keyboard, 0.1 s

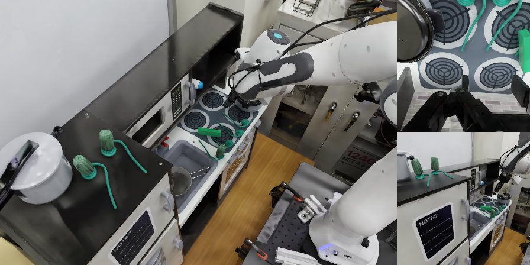R 112 831 752, -30 94 17, -49 0 -87, 56. Camera 964, 0 81 59, 100 0 0

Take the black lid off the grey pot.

> d11 r2 w10 e2
